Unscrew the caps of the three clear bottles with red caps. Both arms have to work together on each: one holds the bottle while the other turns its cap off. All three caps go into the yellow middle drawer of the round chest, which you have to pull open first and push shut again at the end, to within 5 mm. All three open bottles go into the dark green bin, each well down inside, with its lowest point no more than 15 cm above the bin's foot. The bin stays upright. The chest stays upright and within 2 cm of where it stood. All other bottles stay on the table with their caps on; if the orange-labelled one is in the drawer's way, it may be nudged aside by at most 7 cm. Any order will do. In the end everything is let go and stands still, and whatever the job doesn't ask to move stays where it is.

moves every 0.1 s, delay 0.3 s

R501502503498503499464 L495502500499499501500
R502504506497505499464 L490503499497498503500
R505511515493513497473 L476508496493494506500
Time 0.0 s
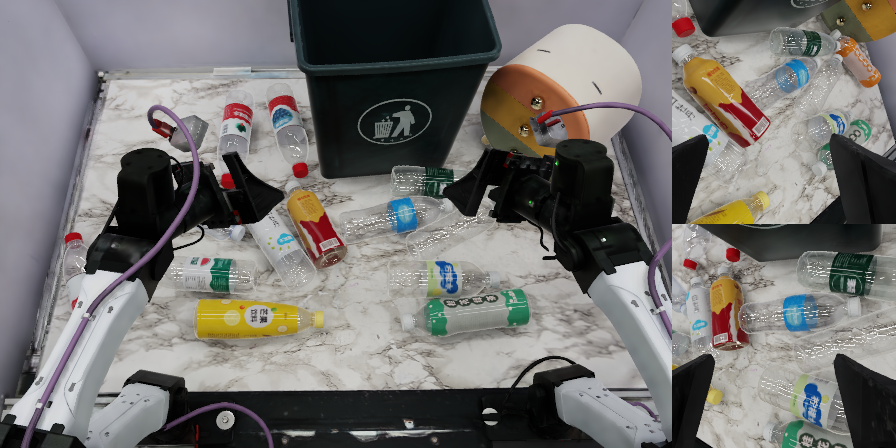C561 R552685370454544577585547524091 L470683367558537572575441470090

R508515523490520495500 L462511494490491510500
R512519534488531491500 L443512489486487515500
R517518542489539488500 L432511483483485519500
R524517546494546483500 L423513474479484521500
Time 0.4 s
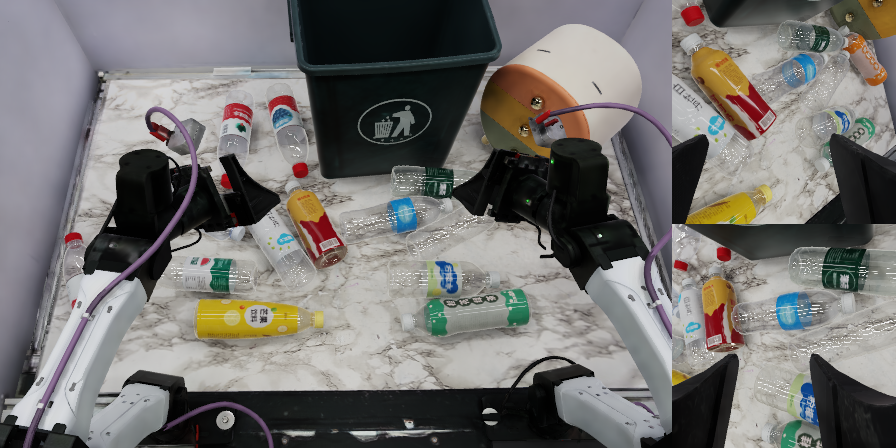C561 R553689372459549577587547517055 L466687366555542572577440476090

R529519546498550479500 L420519465475484523500
R534517544505551474500 L420524456471485522500
R536514542510551471500 L422525450468486522500
R539508540516548468500 L425524444467489520500
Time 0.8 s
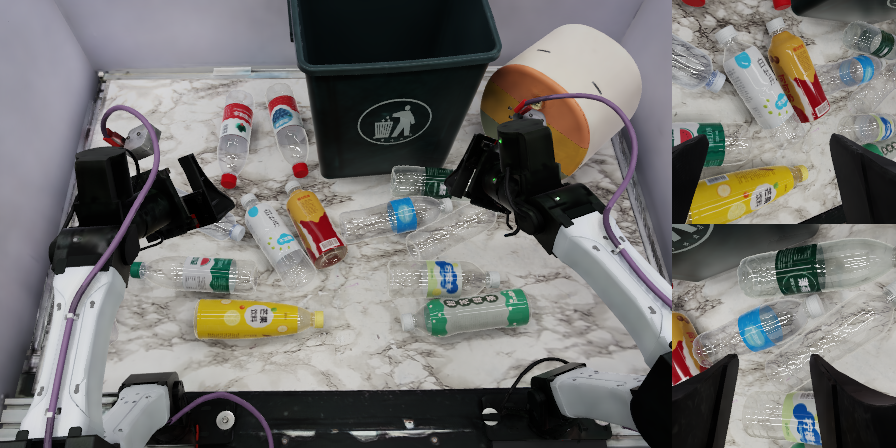C561 R554699382488564576592535484055 L446690363533561572587450501090

R540502538521545466500 L427522441466491519500
R542495536523539467500 L431524441466494516500
R542489536524534470500 L435525442467496514500
R540481533521525478500 L447529453472499510500
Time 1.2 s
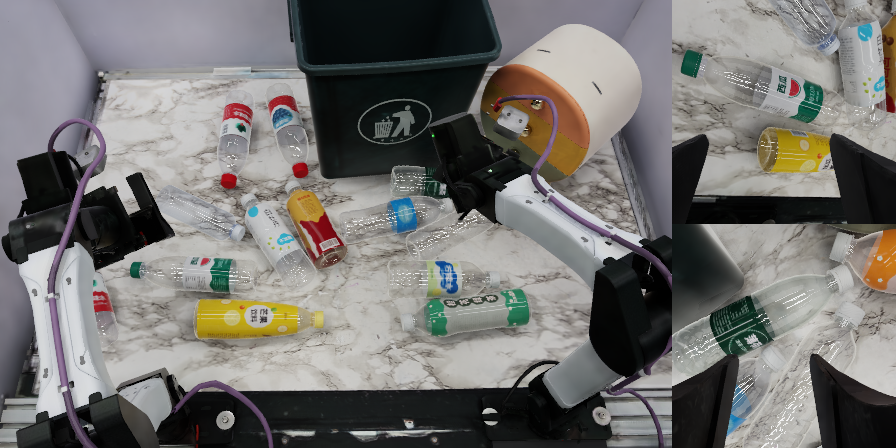C561 R560710393536560571585510448055 L421697352507584554591471531090

R538476531518518485500 L457531463477501508500
R536473527514512491500 L472530478485504505500
R532475524510508494500 L483531488491504503500
R523482518506505495500 L489524497496504503500
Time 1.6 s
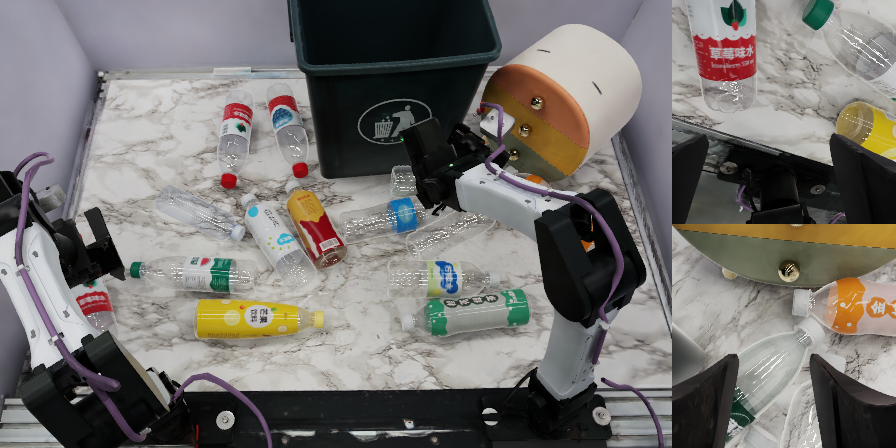C561 R569715402566538565571498429055 L402707337494596526588493546090

R517488514503503495500 L492517503500503503500
R510492509501502496500 L493509504501502503500
R506495505500502496500 L494505503501502502500
R503496503500501497500 L496502502
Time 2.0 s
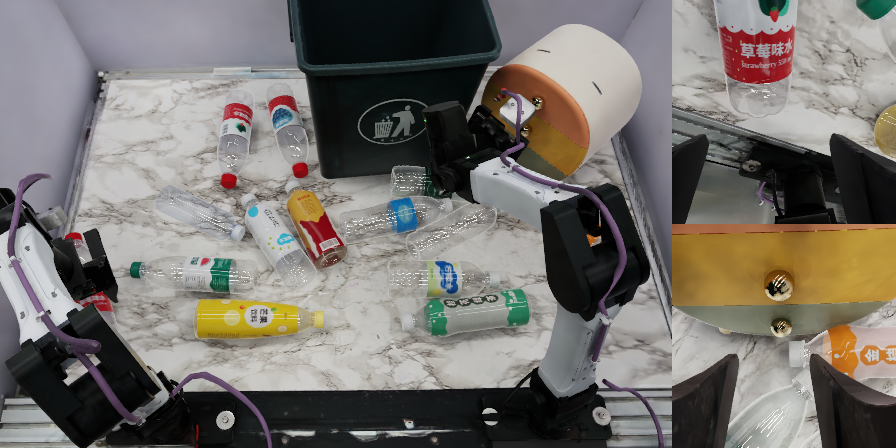C561 R578710409572529563565503424055 L398716333494599516589498545090

R502496502500501497500 L497501500
R502496502500501497500 L498501499
R502497501500502497500 L498501499
R503497501 L499501499
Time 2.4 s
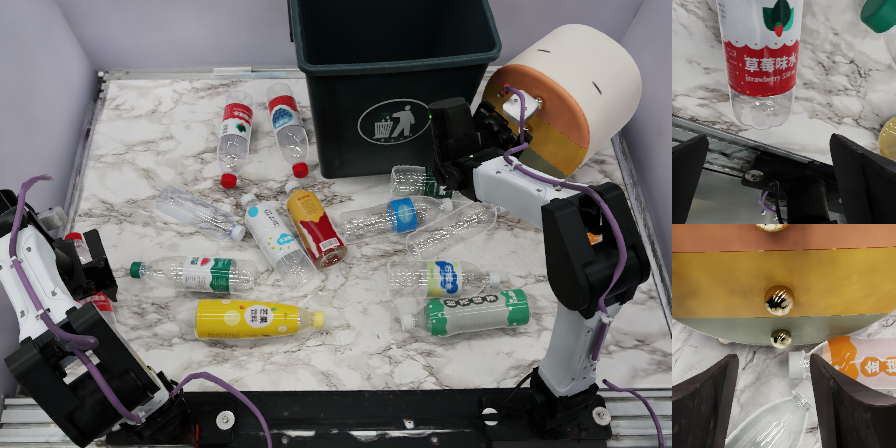C561 R580709410572528563565502424055 L397717334492598518589499545090

R503497500
R503495500
R502493500
R501495501
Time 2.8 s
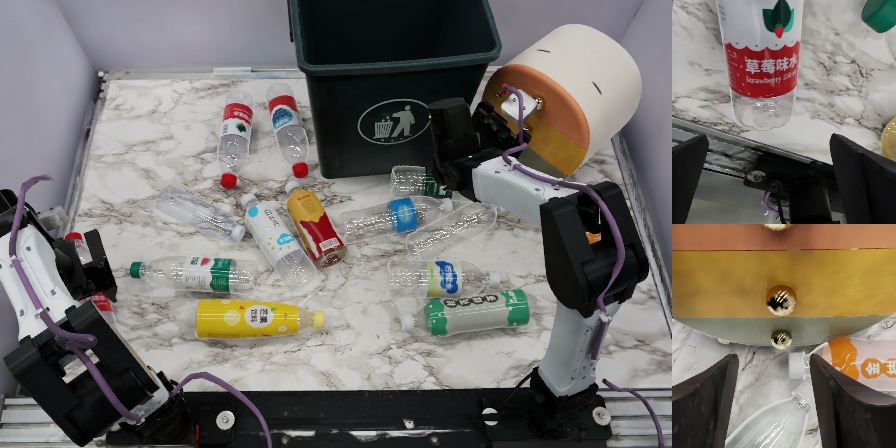C561 R580710411573528563565500424055 L397717334492598517590500543090

R500497500
hold
hold
hold
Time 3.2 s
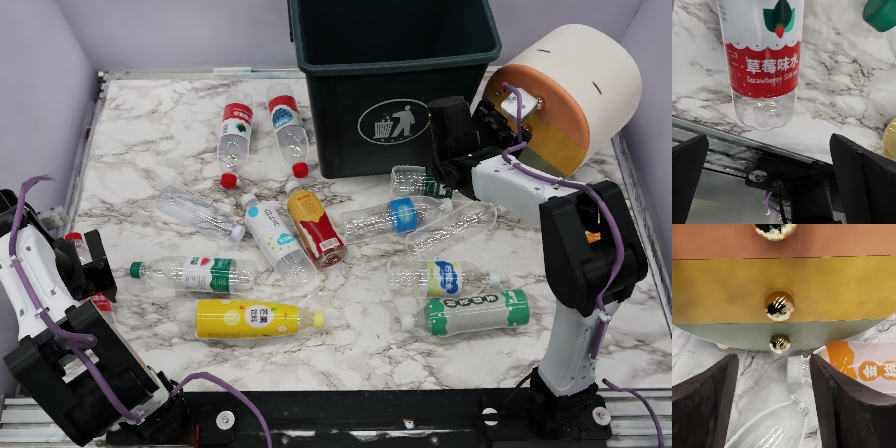C561 R580708411574526562564501423055 L397717334492598517590500543090

hold
R505500503 L498505500
R510500507500499501500 L496510501499501500500
R515499512 L493524503498502499500
R519499516500497501500 L491535505497504499500
R515501518500496501500 L491540507498503500500
R511502519499494501500 L492539509
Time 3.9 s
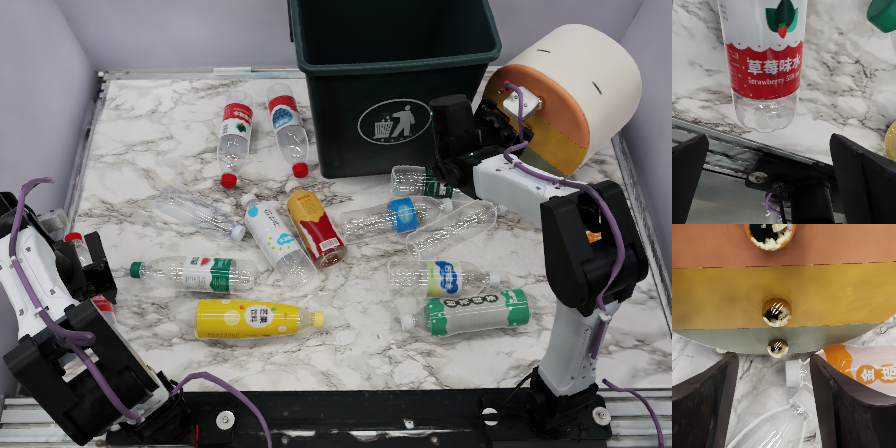C561 R582708411575525561563500422055 L396719334493598516590500543090

R505504516499494501500 L491531512503501503500
R502503515499494502500 L491526513504501503500
R499501512500494502500 L492520513504501503500
R498501511501495502500 L494517511503501502500
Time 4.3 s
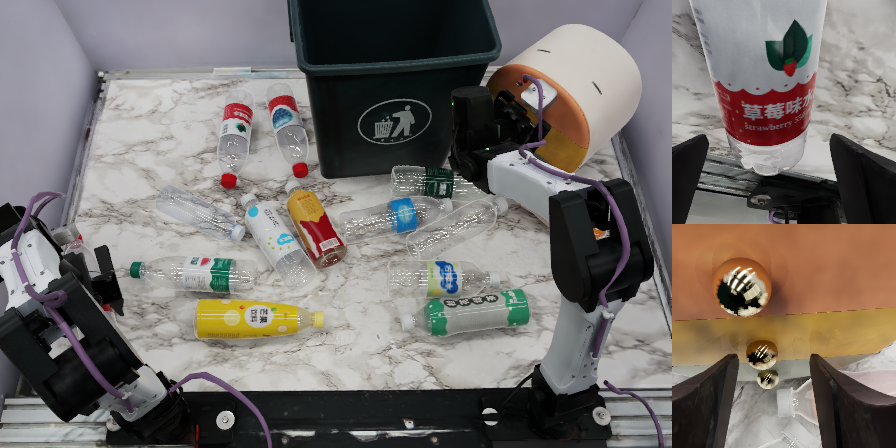C561 R589707414576524560562500421055 L396731333496599511591499541090

R496501509501495502486 L496510509502501502500
R496502508501496502486 L498504507
R497502507501496502490 L499501506
R497502506500496502500 L500500504
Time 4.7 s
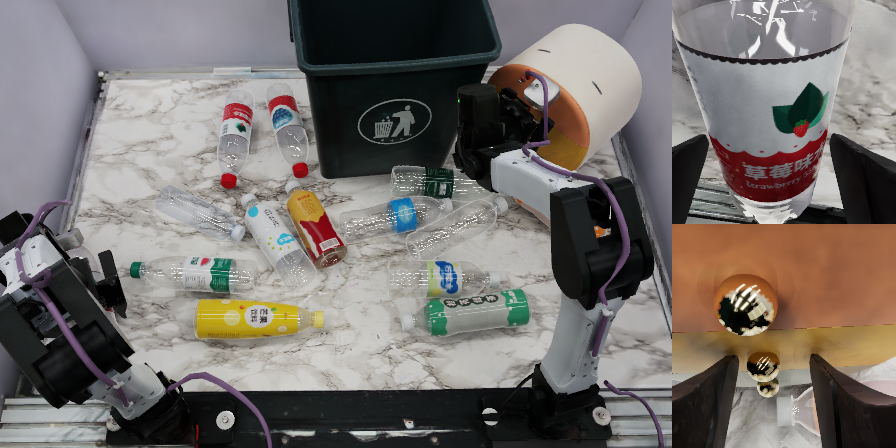C561 R591707416575525561563499422053 L394738335495599513591500541090

R497502506500497502500 L500500503
R498502504 L501500502
R499501503501499501467 L501500502
R500500501501500501467
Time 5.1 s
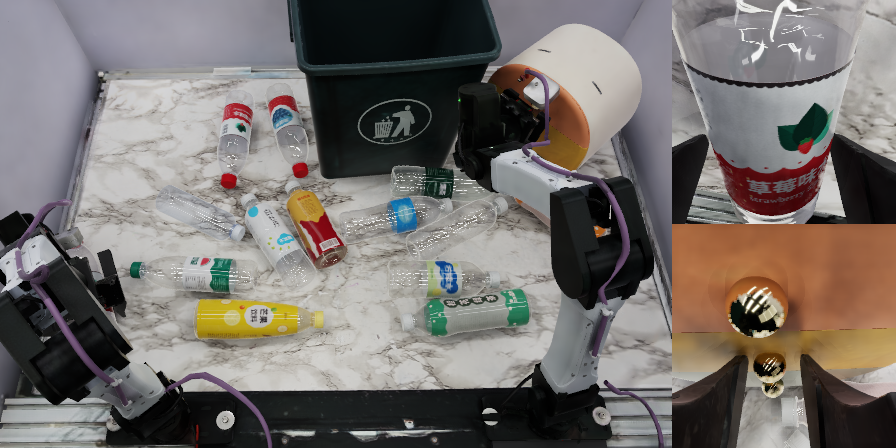C561 R590707417574525563565500424041 L393739336494599514591500541090

R500499501501500501476
R500498501501500501485
R500498501501500501485
R500498500501500501485
